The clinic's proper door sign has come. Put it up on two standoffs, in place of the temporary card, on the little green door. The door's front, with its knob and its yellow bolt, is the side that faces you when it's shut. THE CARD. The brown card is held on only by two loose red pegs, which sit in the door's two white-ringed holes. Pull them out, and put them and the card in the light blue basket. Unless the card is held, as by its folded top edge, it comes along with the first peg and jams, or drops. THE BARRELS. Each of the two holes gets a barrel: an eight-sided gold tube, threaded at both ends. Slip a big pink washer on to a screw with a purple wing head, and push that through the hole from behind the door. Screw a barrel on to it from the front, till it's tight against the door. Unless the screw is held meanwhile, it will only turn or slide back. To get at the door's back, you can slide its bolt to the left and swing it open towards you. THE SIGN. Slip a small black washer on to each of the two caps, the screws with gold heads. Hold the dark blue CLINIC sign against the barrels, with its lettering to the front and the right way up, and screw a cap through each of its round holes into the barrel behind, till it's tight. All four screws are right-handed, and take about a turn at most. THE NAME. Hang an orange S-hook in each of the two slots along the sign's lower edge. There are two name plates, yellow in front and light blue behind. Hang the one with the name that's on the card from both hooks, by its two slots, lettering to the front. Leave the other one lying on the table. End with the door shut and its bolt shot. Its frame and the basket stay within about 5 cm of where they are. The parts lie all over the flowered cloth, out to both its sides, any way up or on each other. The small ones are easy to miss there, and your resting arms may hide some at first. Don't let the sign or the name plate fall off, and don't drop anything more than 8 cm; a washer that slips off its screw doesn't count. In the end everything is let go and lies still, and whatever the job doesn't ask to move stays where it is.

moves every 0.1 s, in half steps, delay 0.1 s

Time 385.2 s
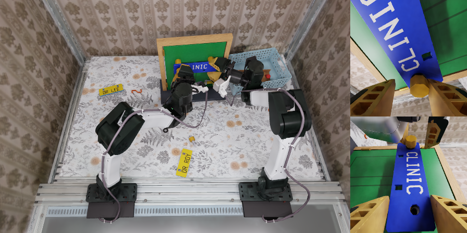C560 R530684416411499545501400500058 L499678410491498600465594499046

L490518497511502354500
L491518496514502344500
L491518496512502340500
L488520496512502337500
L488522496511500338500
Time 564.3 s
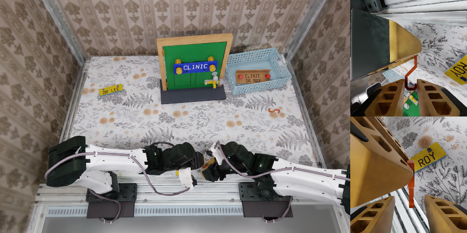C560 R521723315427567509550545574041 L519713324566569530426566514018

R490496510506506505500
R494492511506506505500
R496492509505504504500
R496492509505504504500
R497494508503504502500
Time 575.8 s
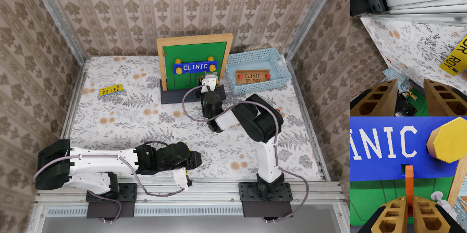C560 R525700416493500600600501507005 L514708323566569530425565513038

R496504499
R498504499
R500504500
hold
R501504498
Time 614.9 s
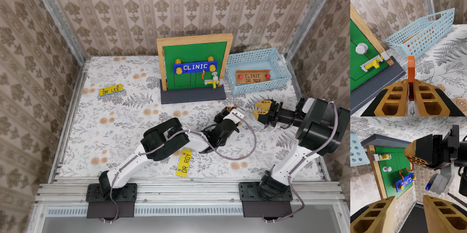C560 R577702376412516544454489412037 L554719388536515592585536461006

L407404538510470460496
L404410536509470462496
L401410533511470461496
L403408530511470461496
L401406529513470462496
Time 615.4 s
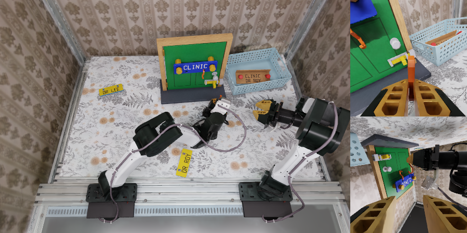C560 R577702376412516544454488412037 L539714395521511597593526476006

L396408525513470462496
L399412522513472462496
L397414521513472462496
L398418519515472464496
L406422515515474466496
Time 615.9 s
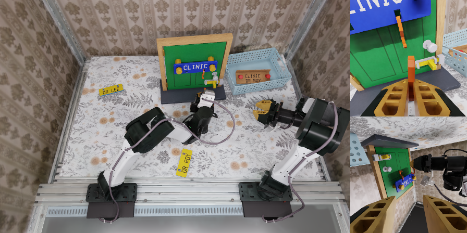C560 R577702376412516544454488412037 L522709401507508599598516492006

L424428508515478469496
L440432513513484472496
L452436517514486475496
L457436521512488477496
L461438519513490480496
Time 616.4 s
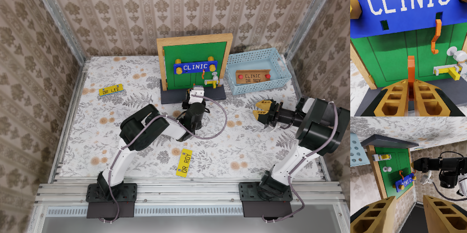C560 R577702376412516544454488412037 L512707405497506600600510502006

L468436516513492480496
L475436514513494480496
L478436513513494480496
L479436514513496480496
L481434516514496481496
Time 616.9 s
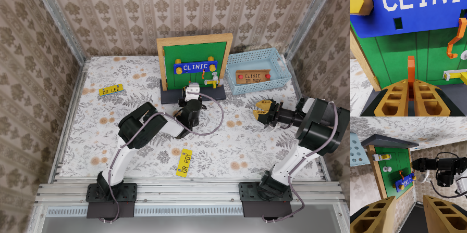C560 R577702376412516544454488412037 L508707408493506600599508506006

L486434512514496481496
L491434508513498482496
L495436504513500482496
L496438502513500482496
L496438502513500482496
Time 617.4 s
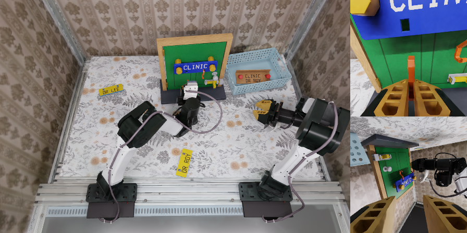C560 R577702376412516544454489412037 L506706409492505600599507508006

L496438502513500482496
L496442502512500484496
L496450502510500487496
L497470500506500492496
L500494500
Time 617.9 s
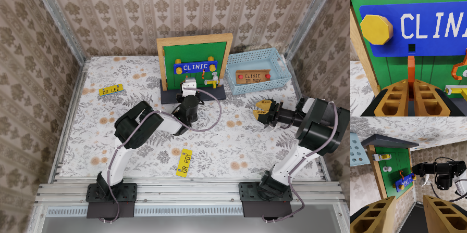C560 R577702376412516544454489412037 L506699410491501600600499509006

L503508500
L503510500
L503510500
L503510500
L503510500
L503510500
L503510500
L503510500
L500510500
L500508500
L501508498
L501508498
L500510500
L500510500
L500508500
L502508504
L501508508
L503508512
L502510517
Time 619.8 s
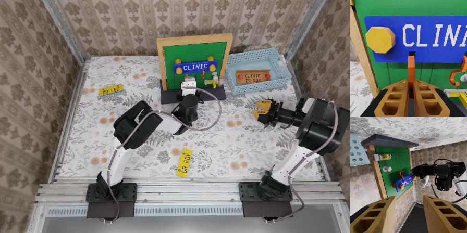C560 R577702376412516544454489412037 L506697410492499600600497508006

L499514514
L496518512496498505496
L496520509496498505496
L497518510
L497516510
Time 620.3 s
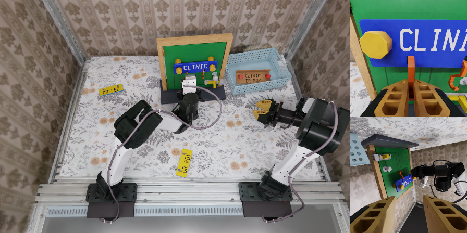C560 R577702376412516544454489412037 L507696412492499600600497508006

L497516510
L494516511
L494518511
L496518509496500505496
L497518508
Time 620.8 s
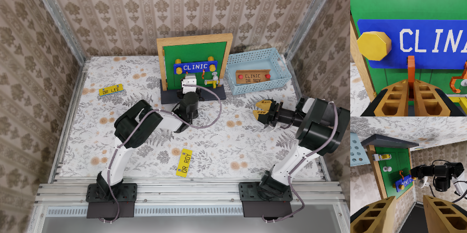C560 R577702376412516544454489412037 L506696412492499600600497508006

L498518506
L498518506
L496518505
L496514505
L498508503
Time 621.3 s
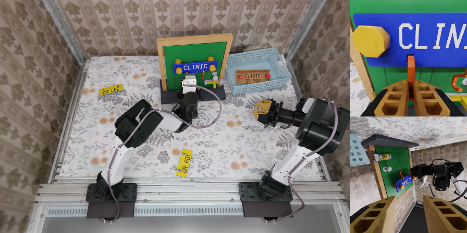C560 R577702376412516544454489412037 L506698413492500600600498508006

hold
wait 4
L500500503
hold
L499500504
L499500504
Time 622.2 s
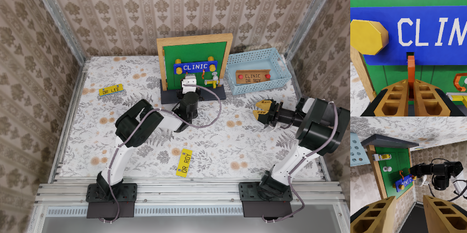C560 R577702376412516544454489412037 L506698414492500600600498508006

L498500506
L499500504
L499500504
L499500504
L499500504
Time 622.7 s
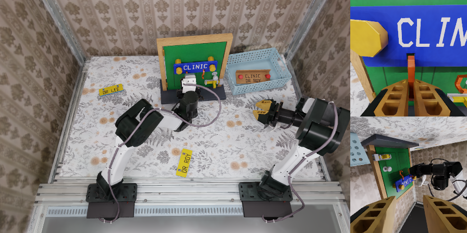C560 R577702376412516544454489412038 L506698414492500600600498508006

L498502506
L498502506
L499502504
L499500504
hold
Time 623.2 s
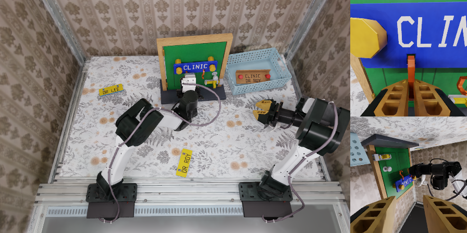C560 R577702376412516544454489412037 L506699415492500600600498508006

L499500504
L499500504
L498500506
L499500504
hold
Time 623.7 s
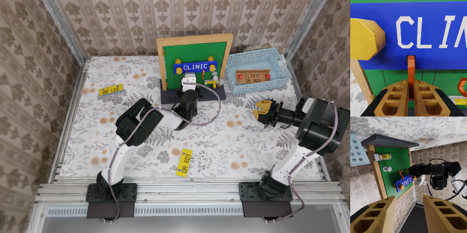C560 R577702376412516544454489412037 L506699416492500600600498508006

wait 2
L498500503
L498500503
L496500505
L499500504
L499500504
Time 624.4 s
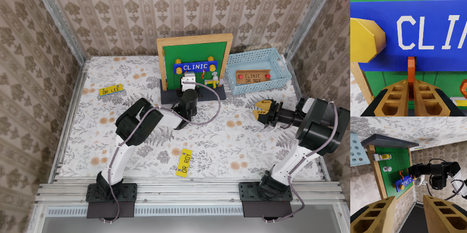C560 R577702376412516544454489412038 L505699417492500600600499508006

L500500503
L499500504
L499500504
L499502504
L499502504
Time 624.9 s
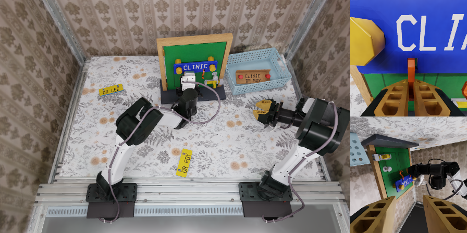C560 R577702376412516544454489412038 L505699418492500600600499508006

hold
L500504503
L500504500
L500506500
L500504500
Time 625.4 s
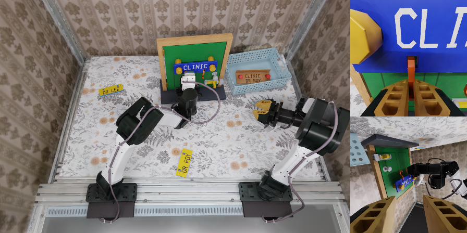C560 R577702376412516544454489412038 L505699418492500600600499508006

L500504500
L500504500
hold
hold
hold
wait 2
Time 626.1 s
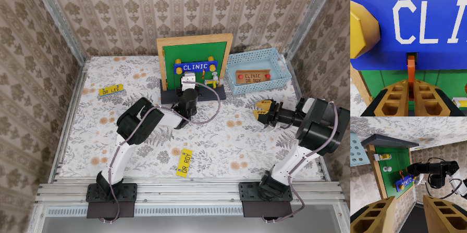C560 R577702376412516544454489412038 L505700418492501600600499508006

hold
hold
hold
L498502499500500500520
L498502499500500500520
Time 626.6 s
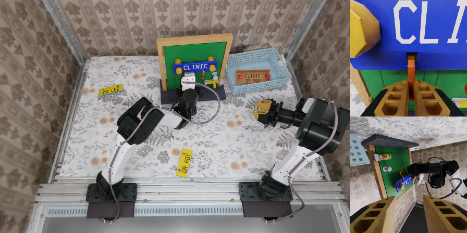C560 R577702376412516544454489412038 L506700418492500600600499508006

L498502499500500500516
hold
L498496499
L498496499
L498496499
L500496497
L500496497
L500496497
L500496497
L498496499
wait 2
L510502470497504500540
L520504443493508502540
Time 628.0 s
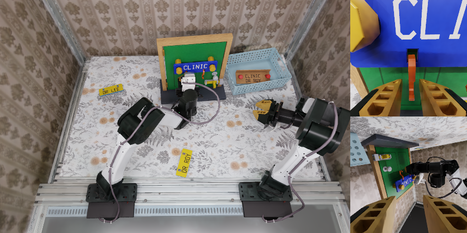C560 R577702376412516544454489412038 L505701418492500600600499508034

L527502430492508501524
L551488431487518498500
L566486442480524497500
L563504449470528500500
L561528448462532504500
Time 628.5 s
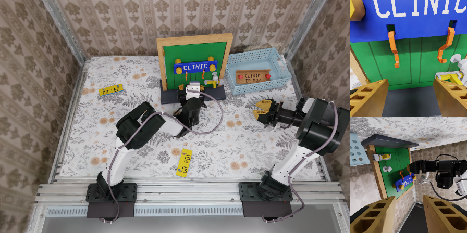C560 R577702376412516544454489412038 L511705408500507600600503499066

L559546441454532508500
L555552433450532507500
L546550425447530508500
L540542420448526506500
L530536415446522505500
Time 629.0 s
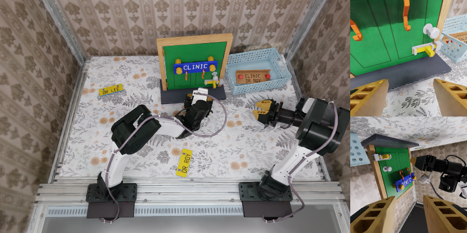C560 R577702376412516544454489412038 L522715397520535592597505477066

L524532411446520505500
L515526406445516507500
L508518402445512507500
L505502426460506503500
L496498425462504504500
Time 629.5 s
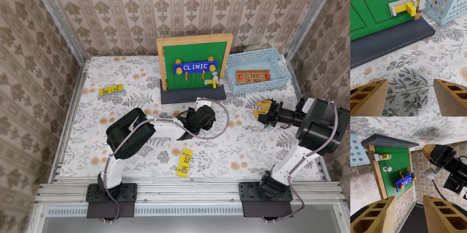C560 R577702376412516544454489412038 L525725381528563573593501463066

L488498419458502506500
L490490433466500505500
L486486425464500505500
L479486417461498509500
L479482427467498508500
